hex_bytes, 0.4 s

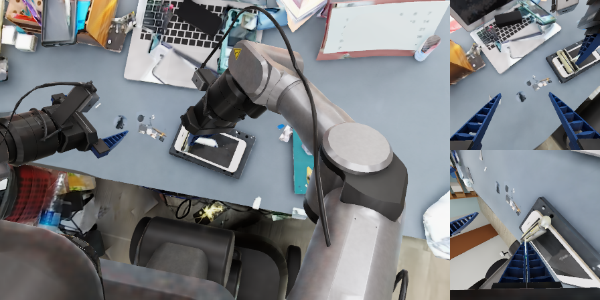R -178 808 116, -62 70 -35, 70 69 16, 2. L -358 765 169, 43 81 39, 67 0 -74, 100. Camera 863, -13 98 12, 99 13 0

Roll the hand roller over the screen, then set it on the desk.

8257DB8178008107FCFFF800800800800800800000
